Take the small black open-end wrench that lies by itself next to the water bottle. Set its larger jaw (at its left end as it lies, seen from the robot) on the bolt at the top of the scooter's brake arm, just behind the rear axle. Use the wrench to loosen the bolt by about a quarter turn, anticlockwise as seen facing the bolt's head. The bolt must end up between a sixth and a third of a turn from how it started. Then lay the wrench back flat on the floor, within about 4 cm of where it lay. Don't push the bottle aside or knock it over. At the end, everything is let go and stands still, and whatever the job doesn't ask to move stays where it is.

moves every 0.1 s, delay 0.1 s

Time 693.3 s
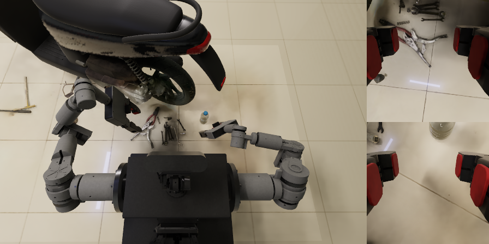C569 R552832361479593530588504548106e639730302 L434776356528596503509500400106e363714323

R509506510503493502500
R509506509503495501500
R508505508502495501500
R507505508502494501500
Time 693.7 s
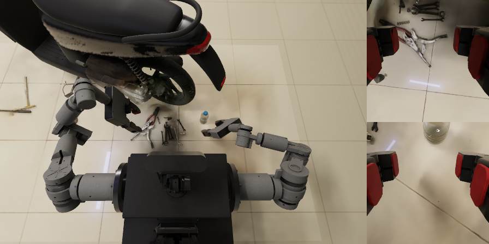C569 R555834365475591532583503556106e645728298 L434776356528596503509500400106e363714323

R507505508503494501500e509499491
R507505508503495501500e508499492
R506504506502496501500
R505503506501496501500
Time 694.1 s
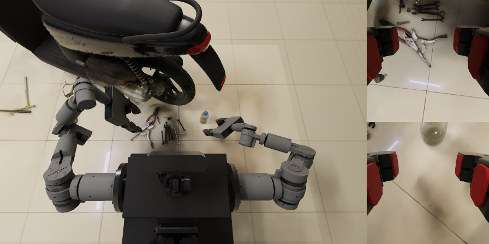C569 R558836368471590533578502563106e648727295 L434776356528596503509500400106e363714323

R504503504501497501500
R504502504501498501500
R504502504501497500500e506489504
R504503505501497500500e506487506
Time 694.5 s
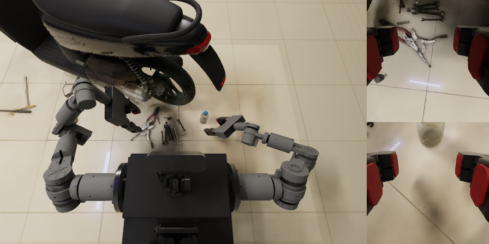C569 R559837370468589533575502566106e650725294 L434776356528596503509500400106e363714323

R504502506502498501500
R503501504502498501500
R503501503e504489505
R502501503501498500500e503487508
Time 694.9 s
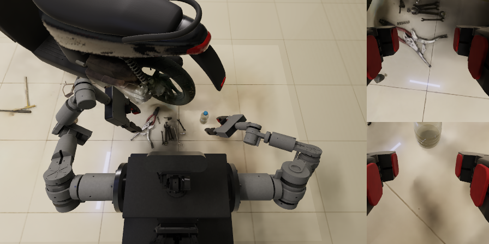C569 R561838372466588534572501569106e652722295 L434776356528596503509500400106e363714323

R503501504
R502501503501498501500
R502501502
R502500503e502490507
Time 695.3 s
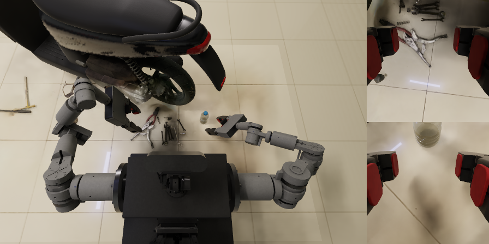C569 R562839373465587534571501571106e653719297 L434776356528596503509500400106e363714323

R502501502500499500500e501488508
R503500504501498500500
R502501503
R502501502501498500500
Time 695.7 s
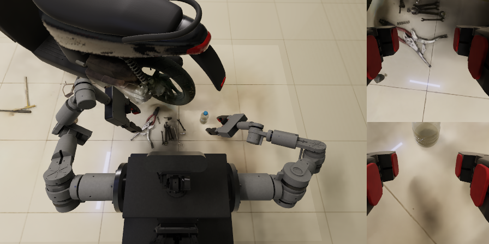C569 R562840373464587534569500572106e654716299 L434776356528596503509500400106e363714323

R502501502
R502501503501499501500e501491505
R501501502e501490506
R502500502
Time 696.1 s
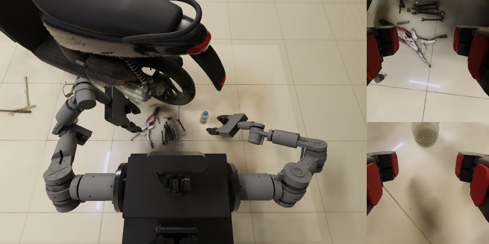C569 R563841374463587534567500574106e654714299 L434776356528596503509500400106e363714323

hold
hold
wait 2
R495502502
R490505504
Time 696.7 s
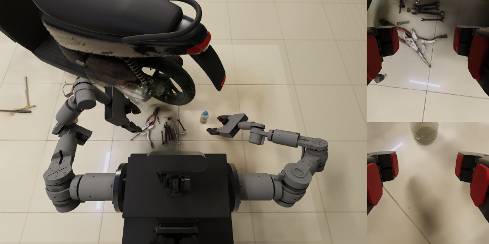C569 R564841374463587534567500574106e654713300 L434776356528596503509500400106e363714323

R487506505
R487506505
R487506505e488502512
R491505503e491500510
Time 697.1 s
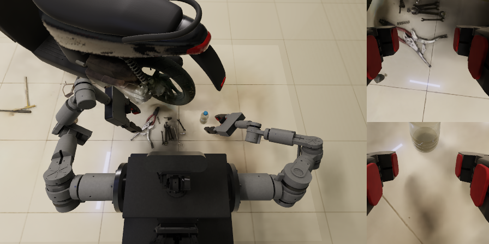C569 R559843377463586534568500574106e650715303 L434776356528596503509500400106e363714323

R491505503500499499500
R489505505
R487505505
R487506505
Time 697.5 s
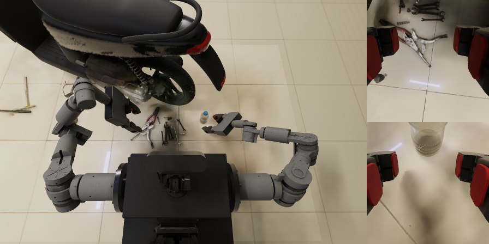C569 R555845379464587534567499574106e646716307 L434776356528596503509500400106e363714323

R487506505
R490504504
R491504504
R492504506
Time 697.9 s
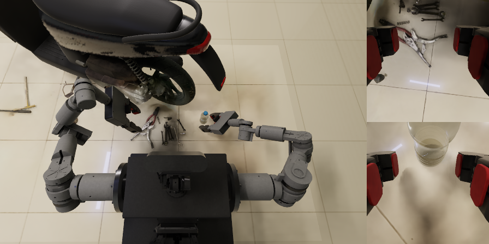C569 R550846381463586535567499574106e642717310 L434776356528596503509500400106e363714323

R492504507
R492504506
R493503505
R494503505
